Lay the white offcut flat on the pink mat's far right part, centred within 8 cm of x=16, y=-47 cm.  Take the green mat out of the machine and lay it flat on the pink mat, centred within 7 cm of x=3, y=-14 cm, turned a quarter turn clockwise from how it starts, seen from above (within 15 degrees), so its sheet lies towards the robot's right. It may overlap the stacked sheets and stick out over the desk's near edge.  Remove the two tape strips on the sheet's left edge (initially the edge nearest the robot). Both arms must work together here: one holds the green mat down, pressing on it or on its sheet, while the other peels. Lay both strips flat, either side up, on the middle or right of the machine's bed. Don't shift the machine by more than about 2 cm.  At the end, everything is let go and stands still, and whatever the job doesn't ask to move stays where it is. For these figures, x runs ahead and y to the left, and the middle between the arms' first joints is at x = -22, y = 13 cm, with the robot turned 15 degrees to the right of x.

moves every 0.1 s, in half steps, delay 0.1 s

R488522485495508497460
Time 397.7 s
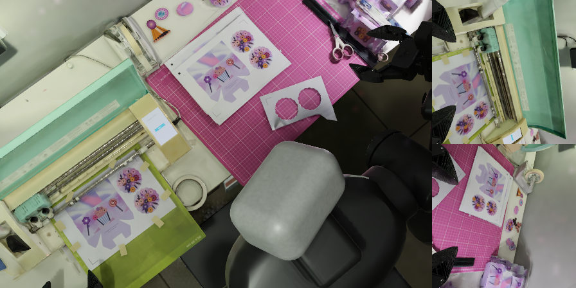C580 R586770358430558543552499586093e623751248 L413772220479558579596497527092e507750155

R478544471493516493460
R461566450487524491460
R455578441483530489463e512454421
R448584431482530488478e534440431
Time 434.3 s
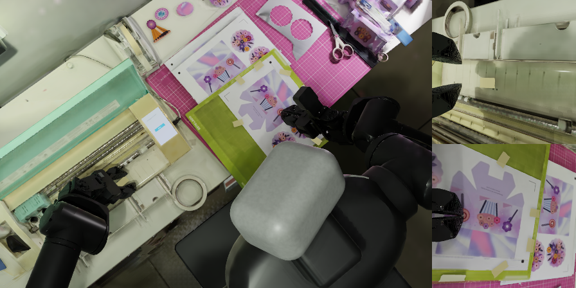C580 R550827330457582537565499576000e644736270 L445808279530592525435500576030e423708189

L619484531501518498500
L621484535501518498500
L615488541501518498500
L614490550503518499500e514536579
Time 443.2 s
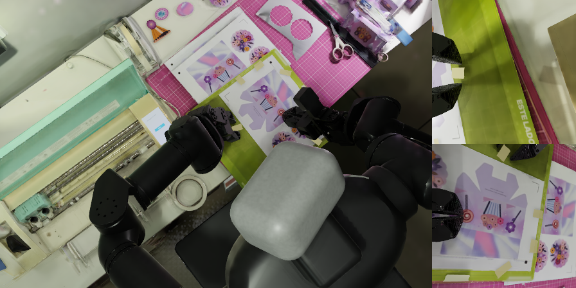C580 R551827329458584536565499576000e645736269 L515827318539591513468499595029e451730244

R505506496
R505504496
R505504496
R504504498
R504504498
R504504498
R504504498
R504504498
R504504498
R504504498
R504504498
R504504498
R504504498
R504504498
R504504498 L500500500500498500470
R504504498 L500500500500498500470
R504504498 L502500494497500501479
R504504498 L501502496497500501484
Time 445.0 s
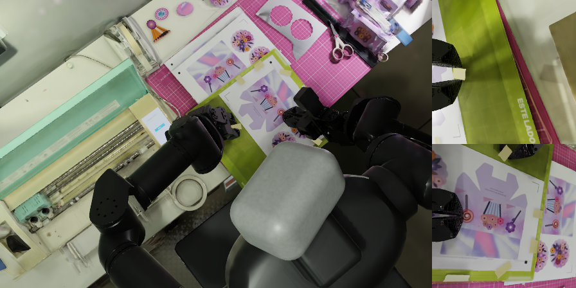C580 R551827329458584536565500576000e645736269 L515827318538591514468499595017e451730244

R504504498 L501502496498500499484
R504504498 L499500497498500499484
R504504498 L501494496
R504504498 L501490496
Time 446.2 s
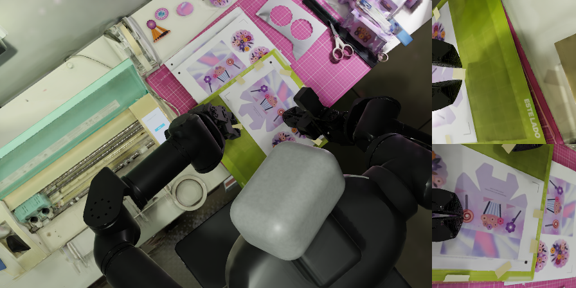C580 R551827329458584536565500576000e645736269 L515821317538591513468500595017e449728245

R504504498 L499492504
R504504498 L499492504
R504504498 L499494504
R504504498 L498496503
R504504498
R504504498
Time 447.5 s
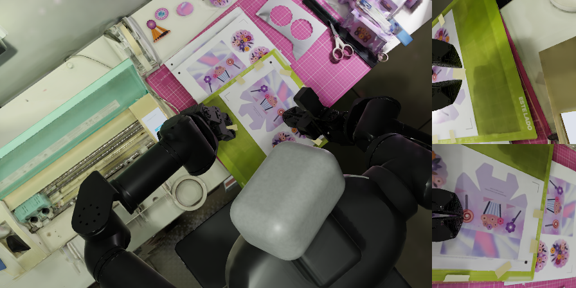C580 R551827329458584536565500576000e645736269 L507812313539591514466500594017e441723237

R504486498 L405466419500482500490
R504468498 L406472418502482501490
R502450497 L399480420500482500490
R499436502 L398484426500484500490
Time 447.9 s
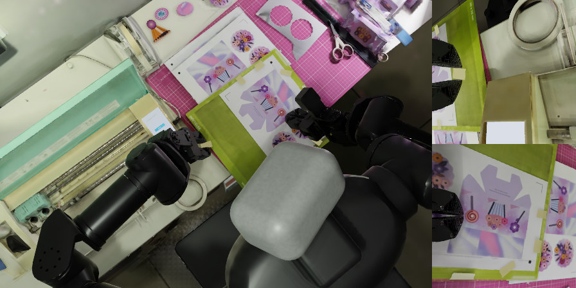C580 R553824327460585534565500576000e646734268 L488807297537591519455500589017e429718218

R505430496 L386494440500486500490
R509428494 L381500451500490500490
R512428493 L373512467499492502490
R512428493 L367520479
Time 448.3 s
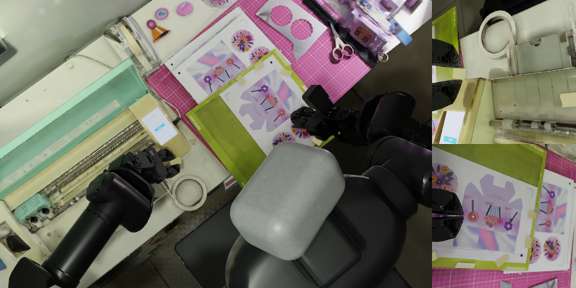C580 R556812324460585534565500576000e649729265 L465806287536591521449500586017e423712201

R510432492e510478471 L375530489
R508436496e509480472 L382540489
R501458498 L429554491
R497480505 L470568492
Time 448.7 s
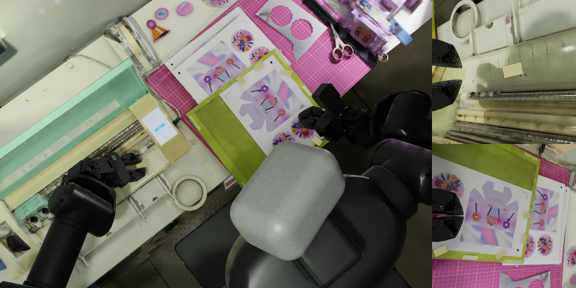C580 R559802322460585535565500576000e651725261 L443812286534591522448499585017e423712197

R495490504 L502556494
R492490504 L503536495
R492490504 L501518496
R492492504e504494508 L502508497
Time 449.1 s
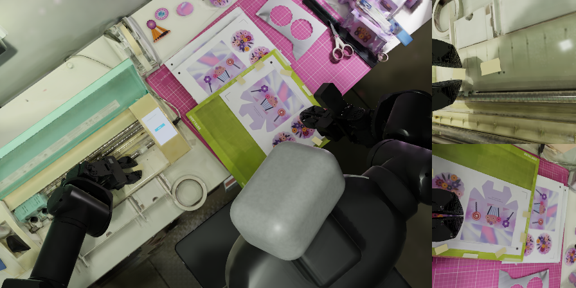C580 R559802322460585535565500576000e652724261 L443819286535591522448500585017e424714199

R495494504e504494508 L502506497
L502504497
L502504497
L502504497
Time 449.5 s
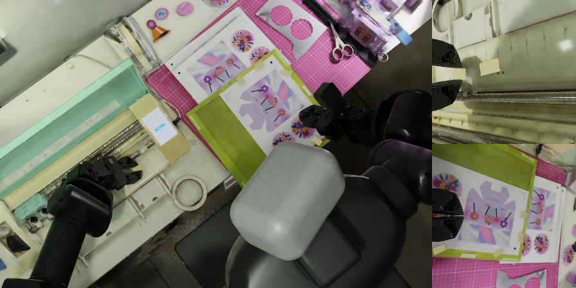C580 R558801323459584535565500576000e652723261 L443820286535591522448500585017e424715199

L503504499
hold
hold
hold
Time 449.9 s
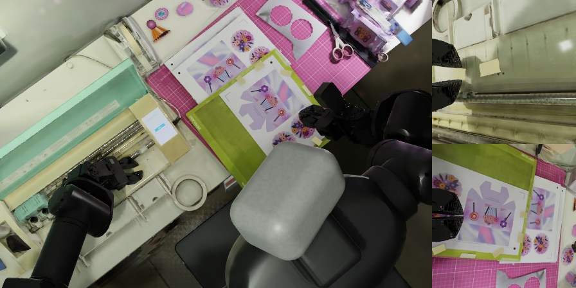C580 R558801323459584535565499576000e652723261 L444820285535591521448500585017e424715199

hold
R500500500500500500540 L498500499500500500517
R500500500500500500540 L500500500500500500517
R500500500500500500540 L500500500500500500515
R500500500500500500530 L500500500500500500507
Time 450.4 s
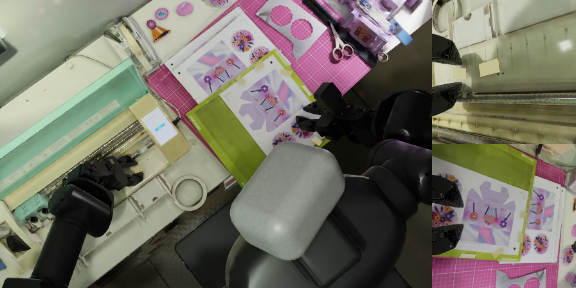C580 R558801323459584535565500576032e652723261 L444820285535591521448500585028e424715199

R500500500500500500518
R500500500500500500509
hold
hold
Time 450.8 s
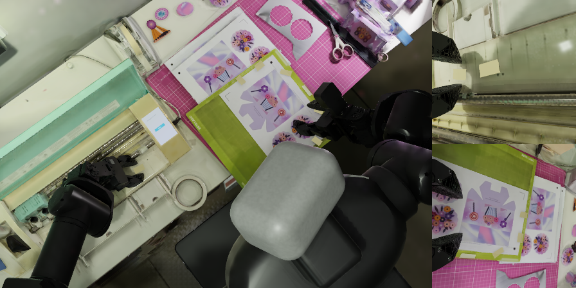C580 R558801323459584535565500576055e652723261 L444820285535591521448500586031e424714198

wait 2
L500472500
L501442498
L515414481
L529404464
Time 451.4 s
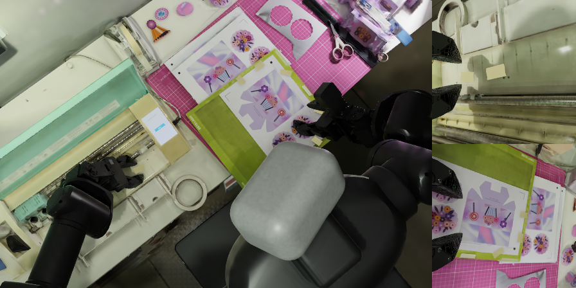C580 R558801323459584535565500576055e652723262 L445811283535591521448500585032e423711194

L533420457
Re506490513 L528438466
Re506490513 L517466482
L505484496
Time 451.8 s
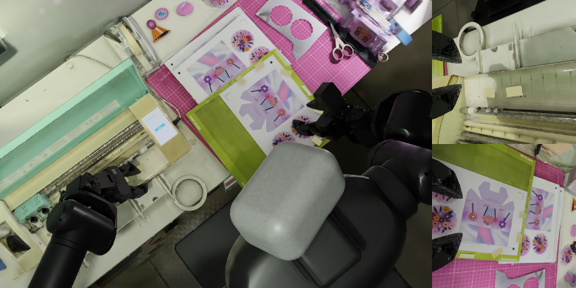C580 R558800323459584535565500576055e653722262 L451800276535591521448500585032e422705186

L499494502
L498494503
L499494502
L499496502
hold
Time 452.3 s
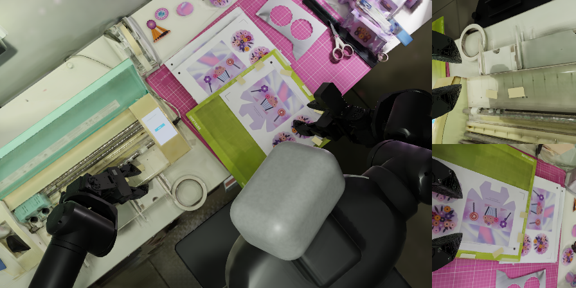C580 R558801323459584535565500576055e653722263 L451799276535591521448500585032e422704185

hold
hold
hold
hold
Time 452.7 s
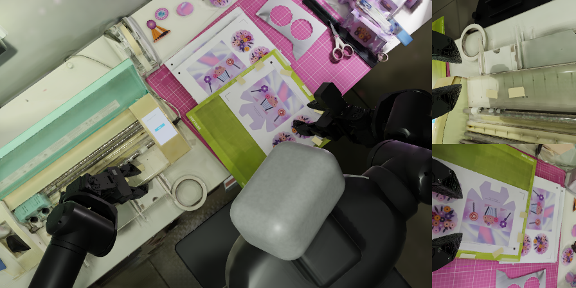C580 R558801323459584535565500576055e653722263 L451799276535591521448500585032e422704185

hold
hold
hold
hold
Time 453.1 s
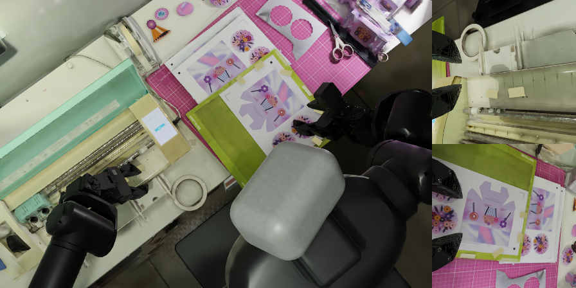C580 R558801323459584535565500576055e653722263 L450799276535591521448500585032e422704185

hold
hold
hold
hold
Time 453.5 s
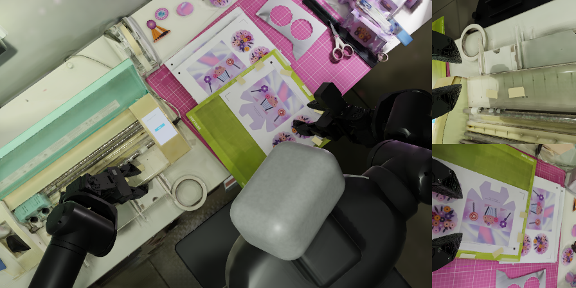C580 R558801323459584535565500576055e653722263 L450799276535591521448500585032e422704185

done
